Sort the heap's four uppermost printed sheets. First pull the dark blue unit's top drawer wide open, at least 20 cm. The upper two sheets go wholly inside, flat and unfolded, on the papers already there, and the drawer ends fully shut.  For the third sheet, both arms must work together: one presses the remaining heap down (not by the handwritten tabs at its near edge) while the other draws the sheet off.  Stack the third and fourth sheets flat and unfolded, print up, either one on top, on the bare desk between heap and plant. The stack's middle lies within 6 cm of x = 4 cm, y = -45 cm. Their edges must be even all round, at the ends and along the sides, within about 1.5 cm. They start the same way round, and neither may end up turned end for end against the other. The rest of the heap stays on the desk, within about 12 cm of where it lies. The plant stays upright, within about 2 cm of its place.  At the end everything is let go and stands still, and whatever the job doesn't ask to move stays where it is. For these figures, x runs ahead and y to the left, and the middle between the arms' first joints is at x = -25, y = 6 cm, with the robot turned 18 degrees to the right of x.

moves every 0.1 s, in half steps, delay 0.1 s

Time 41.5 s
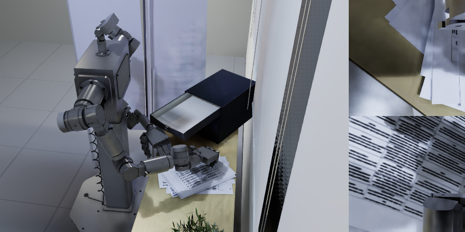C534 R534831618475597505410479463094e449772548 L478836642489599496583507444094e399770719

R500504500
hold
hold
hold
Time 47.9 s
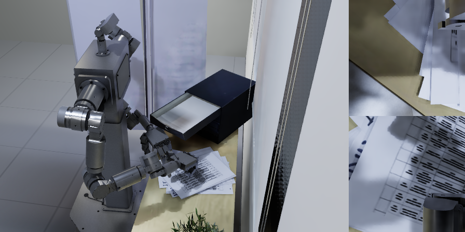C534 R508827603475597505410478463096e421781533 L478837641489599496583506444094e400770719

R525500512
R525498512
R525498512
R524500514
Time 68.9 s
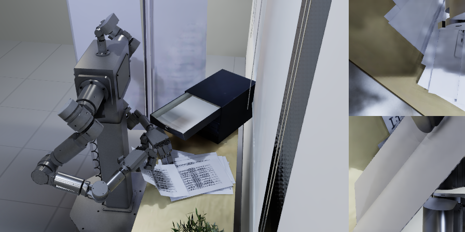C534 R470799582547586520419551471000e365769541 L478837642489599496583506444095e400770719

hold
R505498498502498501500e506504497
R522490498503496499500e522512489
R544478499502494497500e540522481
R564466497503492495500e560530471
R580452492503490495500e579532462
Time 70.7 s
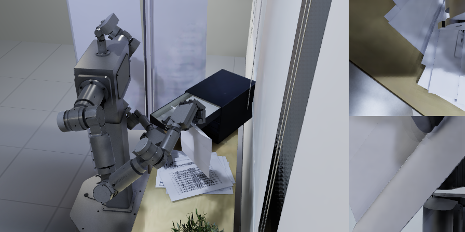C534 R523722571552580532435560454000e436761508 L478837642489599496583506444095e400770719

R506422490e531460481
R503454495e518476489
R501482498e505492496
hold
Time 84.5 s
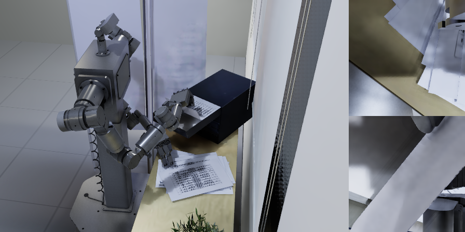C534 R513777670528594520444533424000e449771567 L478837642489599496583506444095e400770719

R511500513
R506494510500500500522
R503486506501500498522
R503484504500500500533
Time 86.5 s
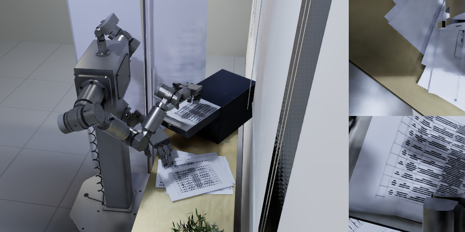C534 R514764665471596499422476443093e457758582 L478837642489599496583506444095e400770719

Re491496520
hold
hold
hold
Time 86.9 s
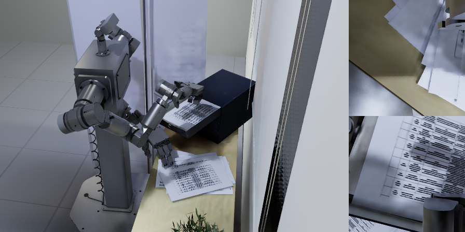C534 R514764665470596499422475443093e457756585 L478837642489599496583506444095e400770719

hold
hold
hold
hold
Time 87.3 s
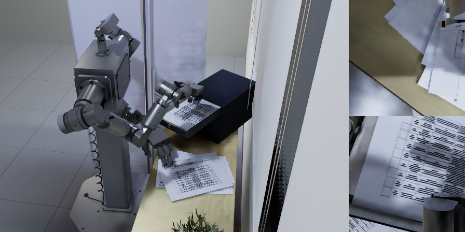C534 R514764665470596499422475443093e456758584 L478837642489599496583506444095e400770719

R514502483507504499500e494512490
R552502435525518496500e477542464
R595504367540534486500e455572436
R611508305539548476500e439580420
R595504289528552474500e437568424
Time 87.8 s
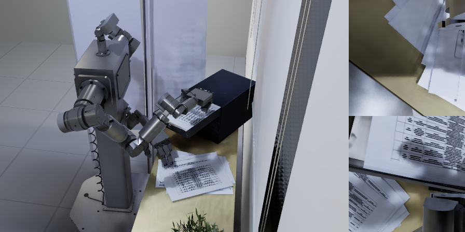C534 R532763640484595527409497459093e450766576 L478837642489599496583506444095e400770719

R555500345515538481500e453542449
R518502435507514492500e479518479
R501500489
hold
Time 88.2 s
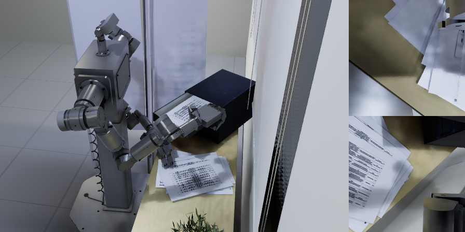C534 R539764620497594535404506475093e443774567 L478837642489599496583506444095e400770719

hold
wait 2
R487570479489500508500e479516479
R446720429468498524500e433544431
R391820384454494536500e395554393
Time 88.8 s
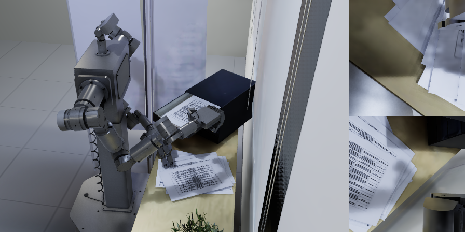C534 R534783615491596526404498473094e438776563 L478837642489599496583506444095e400770719

R419700420472496526500e431530431
R440614448484498516500e457514458
R469556473492498507500e478506478
R483526490495498504500
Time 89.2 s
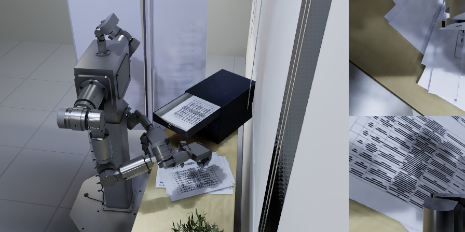C534 R519818600475597507406478473094e427782551 L478837642489599496583506444095e400770719

hold
hold
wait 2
R499510502
R499520502
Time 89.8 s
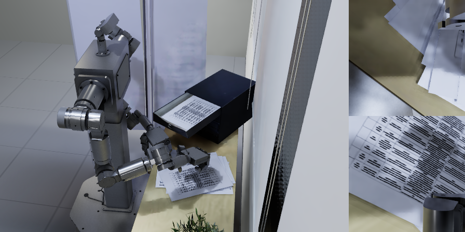C534 R520818600476597507406479473094e425782550 L478837642489599496583506444095e400770719

R497526501500502500500
R496526503
R498524503
R501522503502502501500
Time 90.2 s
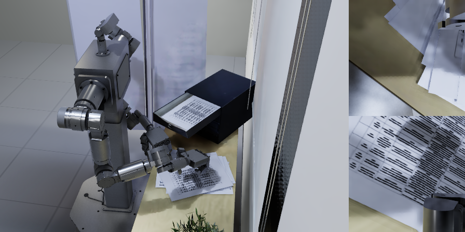C534 R520823601477597508406479474094e424783550 L478837642489599496583506444095e400770719

R501522503
R503522504
R509520505
R513518505
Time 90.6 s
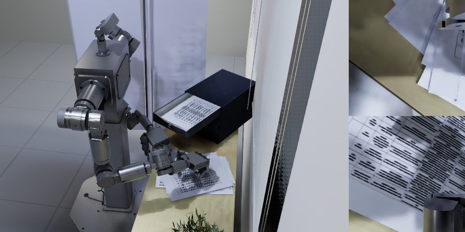C534 R520828602476597508406479474094e425782550 L478837642489599496583506444096e400770719

R516514504
R517514507
R513512505
R508512502
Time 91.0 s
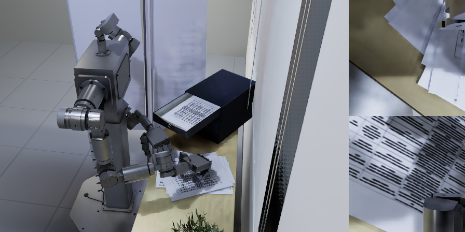C534 R523831603476597508406479474094e428782550 L478837642489599496583506444096e400770719

R502512501
R500512500
R490508497
R479504493
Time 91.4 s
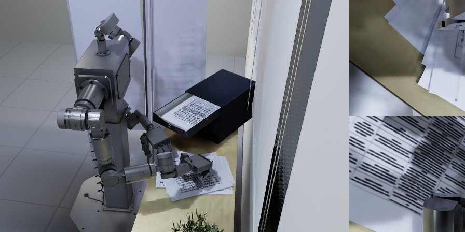C534 R524832603477597509405480474093e428782549 L478837642489599496583506444096e400770719

R474502493
R474502493
R474500493
R473502492
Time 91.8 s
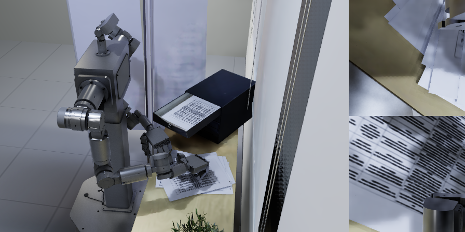C534 R519832602477597510405480474095e423783549 L478837642489599496583506444096e400770719

R473502492
R474502493
R474502493
R474500493
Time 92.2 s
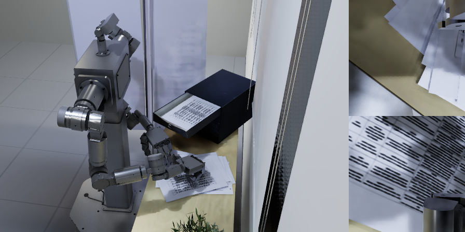C534 R513832601477597510405480474096e417784548 L478837642489599496583506444096e400770719

R474502493
R474502493
R484502496
R487502495
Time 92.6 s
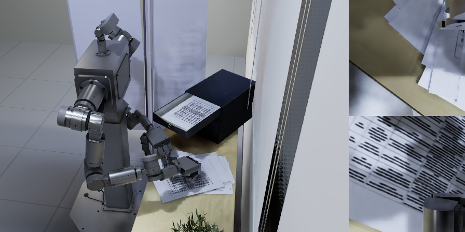C534 R509832600477597510405480474096e413784548 L478837642489599496583506444096e400770719

R485500494
R482500495
R484502496
R486502497
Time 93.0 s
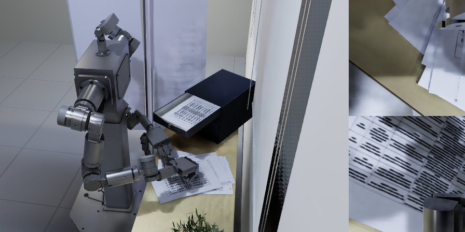C534 R506832599477597510405480474096e410784547 L478837642489599496583506444096e400770719

R487500495
R487502495
R489502496
R490500497
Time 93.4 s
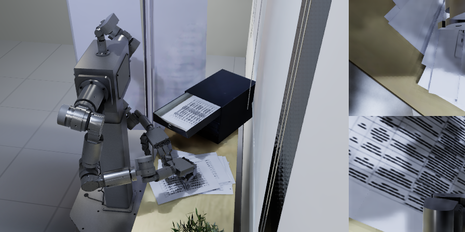C534 R503832598477597510405480474096e407784547 L478837642489599496583506444096e400770719

R490500497
R492500498
R492502498
R494502499
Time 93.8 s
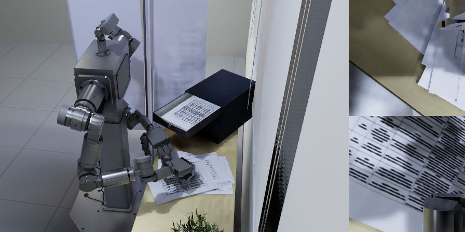C534 R502832597477597510405480474096e406784546 L478837642489599496583506444096e400770719

R494500499
R495500497
R495500497
R497500498
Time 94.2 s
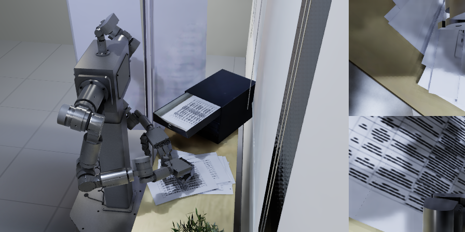C534 R501832597477597510405480474096e405784546 L478837642489599496583506444096e400770719

R497502498
R494500499
R494500499
R494502499
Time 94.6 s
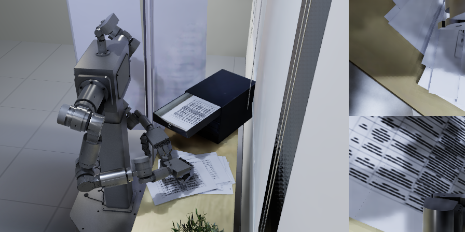C534 R500832597477597510405480474096e404784546 L478837642489599496583506444096e400770719

R497500498
R495500497
R494500499
R496502500
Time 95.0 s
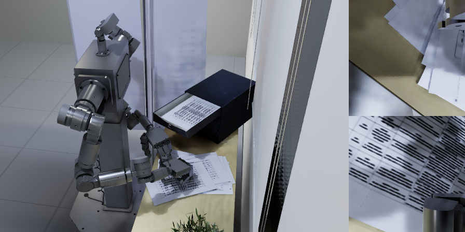C534 R499832596477597510405480474096e403784546 L478837642489599496583506444096e400770719

hold
hold
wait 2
R489500496
R477500492
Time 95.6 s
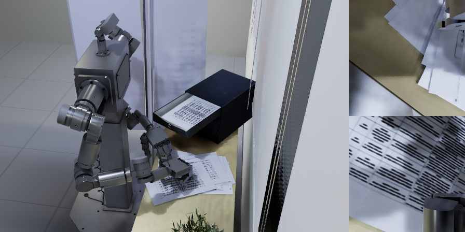C534 R498832596477597510405480474096e401784545 L478837642489599496583506444096e400770719

R473500492
R472500493
R472500493
R473502492
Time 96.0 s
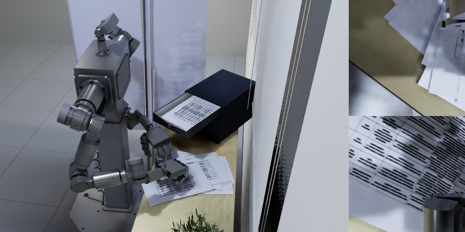C534 R492832594477597509405480474096e396783544 L478837642489599496583506444096e400770719

R473502492
R473500492
R473500492
R474500493
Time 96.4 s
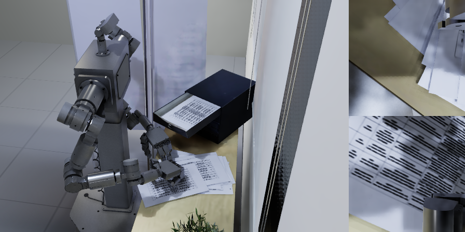C534 R487832592477597509405480474096e391782543 L478837642489599496583506444096e400770719

R474500493
R473502492
R472502493
R472500493
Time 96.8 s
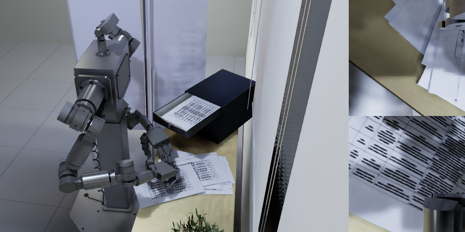C534 R481832591477597509405480474096e385781541 L478837642489599496583506444096e400770719

R474498493
R474498493
R484488496500502500500
R495478497
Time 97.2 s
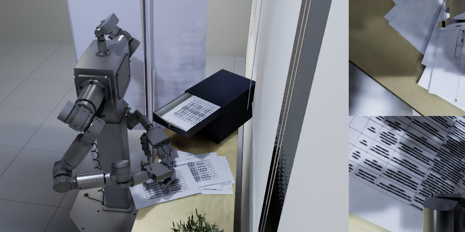C534 R476831590476597510406479475096e380779540 L478837642489599496583506444096e400770719

R495480497497500496500
R489486496498500492500
R480494495499500490505
R476498494497500489500
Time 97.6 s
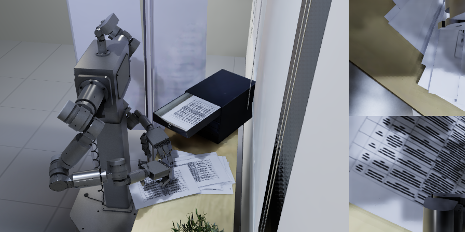C534 R474828588481598508404484475097e376777540 L478837642489599496583506444096e400770719

R472500493497500489505
R472500493500500488500
R472502493500500488505
R472502493500502488505
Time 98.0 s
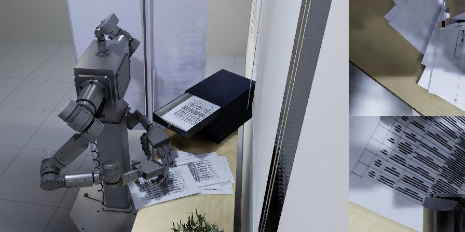C534 R468828587491599506403493475101e368772537 L478837642489599496583506444096e400770719

R471500495500502488506
R472500496499500490500
R483500497
R483500497500502496500
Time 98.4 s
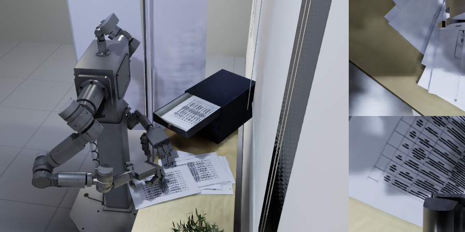C534 R463829585498600504403499475106e363768537 L478837642489599496583506444096e400770719

R482500495499502490500
R483500497499500493500
R485500498501500494507
R486500497499500493507
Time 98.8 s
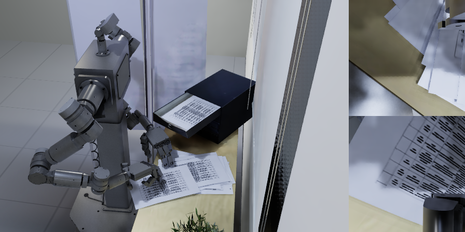C534 R460829584505600502403505475109e359766540 L478837642489599496583506444096e400770719

R486500497498500495500
R488500498498500495500
R488500498500502496500
R489500499500502496500
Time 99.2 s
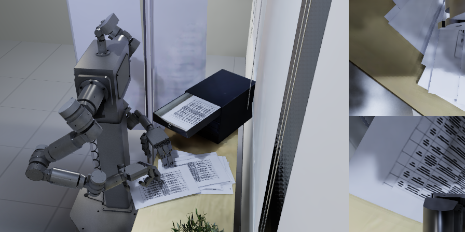C534 R457829584509600501404509475111e357764543 L478837642489599496583506444096e400770719

R492500498500500496500
R492500498
R492500498499500497505
R492500498498500495500
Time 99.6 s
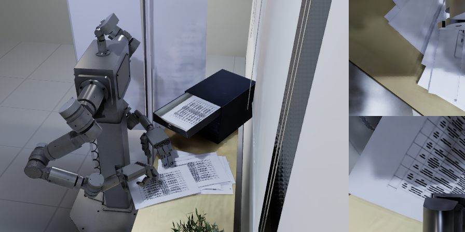C534 R456829583512599500404512475113e355763545 L478837642489599496583506444096e400770719

R494500499
hold
R497500498
R495500497499500497500
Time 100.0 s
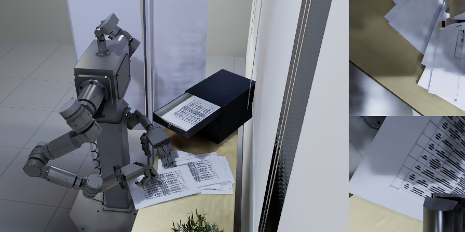C534 R454829583514599500404513475115e355763547 L478837642489599496583506444096e400770719

R496500500
R496500500499500497500
R497500498
R496500500501500498500
